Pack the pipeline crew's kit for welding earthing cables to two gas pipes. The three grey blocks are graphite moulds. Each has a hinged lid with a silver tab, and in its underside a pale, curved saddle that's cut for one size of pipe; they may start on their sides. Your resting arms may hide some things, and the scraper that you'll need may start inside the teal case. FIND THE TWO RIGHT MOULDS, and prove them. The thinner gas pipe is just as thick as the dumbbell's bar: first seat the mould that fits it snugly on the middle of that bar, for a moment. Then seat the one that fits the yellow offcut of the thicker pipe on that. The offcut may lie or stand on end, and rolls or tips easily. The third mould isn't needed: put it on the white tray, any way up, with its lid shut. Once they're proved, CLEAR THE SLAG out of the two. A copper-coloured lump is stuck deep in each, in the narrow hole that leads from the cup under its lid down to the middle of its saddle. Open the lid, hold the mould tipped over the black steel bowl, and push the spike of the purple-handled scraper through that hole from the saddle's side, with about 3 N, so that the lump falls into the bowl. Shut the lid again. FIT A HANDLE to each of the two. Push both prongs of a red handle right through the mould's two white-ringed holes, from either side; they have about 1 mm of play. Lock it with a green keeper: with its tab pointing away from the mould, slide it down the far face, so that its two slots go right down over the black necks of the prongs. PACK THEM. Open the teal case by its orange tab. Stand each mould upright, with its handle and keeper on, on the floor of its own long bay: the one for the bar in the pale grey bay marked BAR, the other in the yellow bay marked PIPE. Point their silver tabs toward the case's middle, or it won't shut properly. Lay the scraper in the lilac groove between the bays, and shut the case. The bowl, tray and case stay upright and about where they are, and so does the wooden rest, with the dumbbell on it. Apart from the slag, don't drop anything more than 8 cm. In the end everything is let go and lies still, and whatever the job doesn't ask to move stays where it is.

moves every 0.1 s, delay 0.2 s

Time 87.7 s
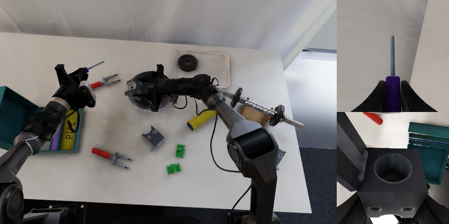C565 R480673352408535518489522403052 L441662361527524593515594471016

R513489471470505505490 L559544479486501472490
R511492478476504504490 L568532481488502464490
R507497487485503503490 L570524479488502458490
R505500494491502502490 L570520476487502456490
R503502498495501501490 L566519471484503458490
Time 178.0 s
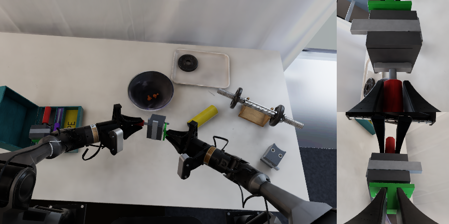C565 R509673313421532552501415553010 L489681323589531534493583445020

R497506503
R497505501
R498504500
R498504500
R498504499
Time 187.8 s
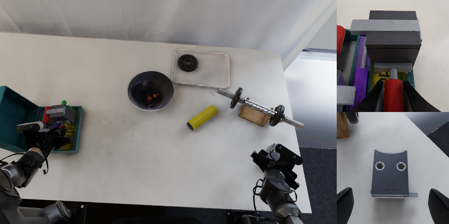C565 R607700297543573553579498439082 L415701326511557581597477503020

L502509499
L500507499501501500490
L499506499
L501506499500500507490
L504507500500500513490
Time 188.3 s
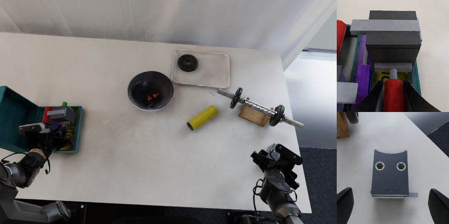C565 R607700297543573553579498439082 L415704326511557581598478502020

L503506499499499511490
L503506498499499510490
L505506498499499509490
L504505498499499508490
L504506498499499506490
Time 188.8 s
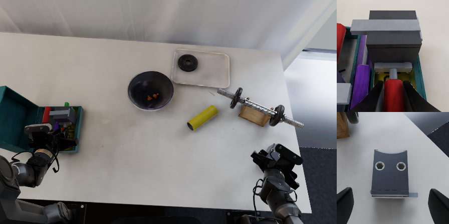C565 R607700297543573553579498439082 L416706326504558581600491502020

L506507498499500504490
L506507498499500503490
L505508498
L504508498
L504507499
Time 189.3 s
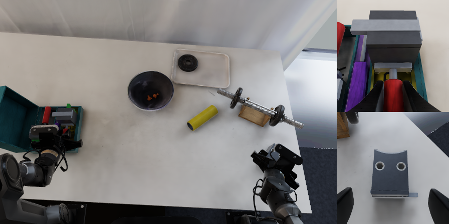C565 R607700297543573553579498439082 L417708325497559581600501503020

L504507499
L504508499
L503507499
L504505499
L504504498
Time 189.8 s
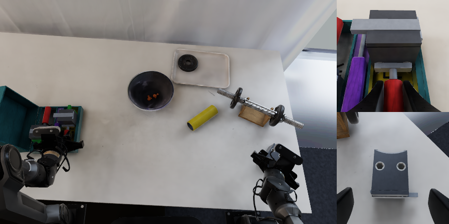C565 R607700297543573553579498439082 L417710325496559581600502503020

L504504497
L503504497
L504504497
L503504497
L503504498
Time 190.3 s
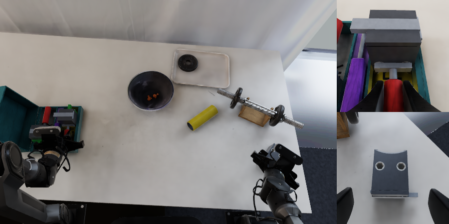C565 R607700297543573553579498439082 L417710326496558581600502503020

L502503498
L502503498
L502503498
L501503498
L501503498
L501503498
L501503498
L501503498
L501502498
L501502498
L501502498
L501502498
L501502498
L501502499
L501502499
L501502499
L500502499
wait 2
R502503502 L500500497
R503505504 L501499495
R505510507501500500500 L501499492
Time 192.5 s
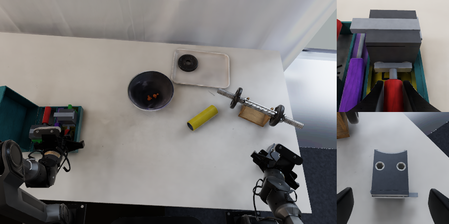C565 R607700297543573553579498439082 L417710326497557582600502503020

R506514510 L501499489
R507517512501499499500 L500499491
R508517514 L500499493
R507512511 L500499495
R508508511 L500499495
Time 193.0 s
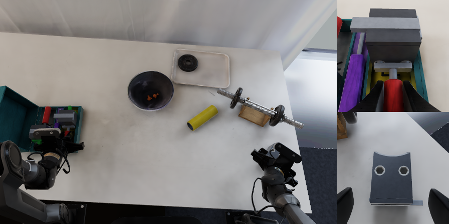C565 R608705300542573553579499439082 L418710324497558582600501503020

R508508510 L500499496
R508507510 L500499496
R506503510503500498500 L500499497
R506502511503500498500 L500499498
R506502511502500498500
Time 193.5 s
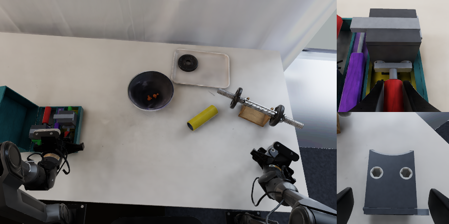C565 R610710301542574552579498439082 L418710324497558582600501503020

R507502511
R507502511
R507501511503500499500
R505499510503500499500
R504498509503499498500
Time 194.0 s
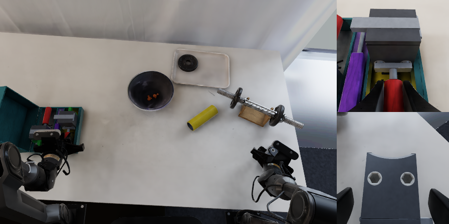C565 R612713303542574552579498439082 L418710323497558581600502502020

R503497507
R503497507
R502497506502500499460
R502498505502500499460
R502497505501500499460
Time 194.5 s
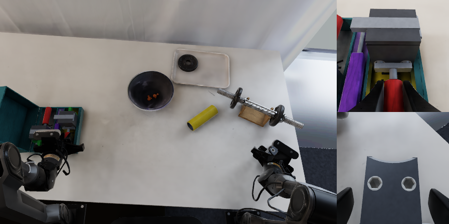C565 R613713304542573553579498439074 L418710323497558581600502502020

R501498504501500499460
R501498503501500499460
R501498502501500500460
R501498501
R500498501
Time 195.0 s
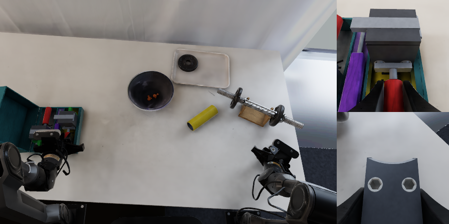C565 R613713305543573553579498439053 L418710323497558581600502502020

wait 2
R501488500500500499490 L500500500
R502476500 L500501500
R503465499501501499490 L500501500500500500516
R502460499502501499490 L500501500500500500516
R498448504511499498490 L500494497500500500511
R494438509518497497490 L499486498
R488440529519492498490 L499476496
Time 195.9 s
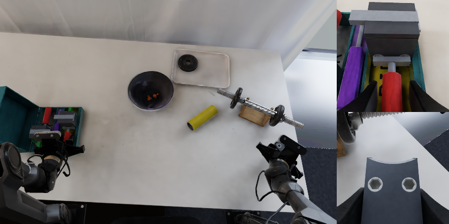C565 R614702306545571555579498439053 L418711321497559580600501503033

R483447547515488500490 L499471493
R477458561510485502490 L499475493
R472467568506482503490 L499480494
R468477570503481503490 L499487498
R465483570501480503490 L498491502
